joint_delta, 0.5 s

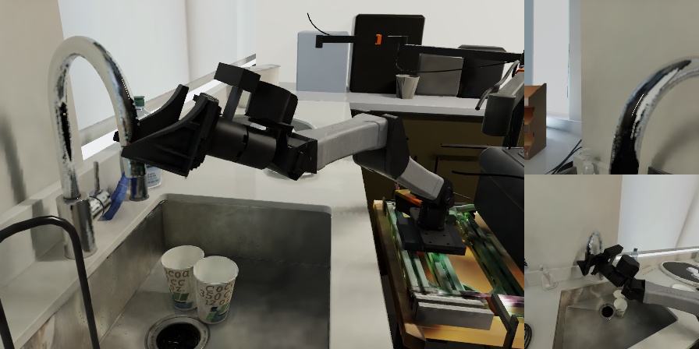R joints 47 150 147 26 11 -4, 527 514 250, 76 53 38, 57 -82 -1, 74. Camera 280 972 403, 15 -92 -36, -99 -16 1

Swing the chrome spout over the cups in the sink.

R492510507473483504500
